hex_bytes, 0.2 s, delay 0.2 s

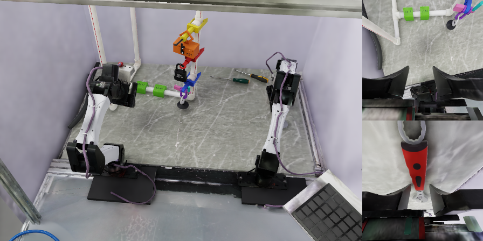R 471 1153 1134, 0 100 0, 100 0 -2, 56. L -237 934 966, 22 69 69, 95 1 -31, 69. Camera 1165, -1 74 68, 100 1 0

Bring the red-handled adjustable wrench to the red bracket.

8098037FA8008008005D3800800800800800800340
